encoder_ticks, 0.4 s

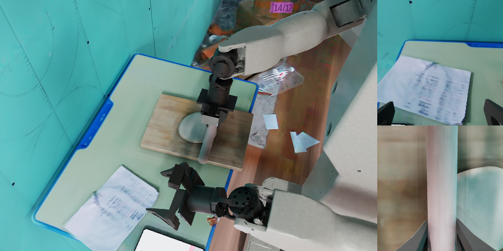R joints -16 -35 48 112 39 -48 82, 400 -40 50, -1 25 -97, 100 6 1, 27. L joints -30 3 2 -126 5 26 0, 448 242 130, 93 0 -36, 2 -100 3, 89. Camera 275 528 868, 19 -54 -82, -94 -34 0
1860,1648,2592,3322,2495,1507,2977,27,1702,2077,2071,619,2103,2349,2046,89

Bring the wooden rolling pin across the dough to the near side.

1924,1628,2594,3379,2501,1491,2949,22,1702,2077,2071,619,2103,2349,2046,89
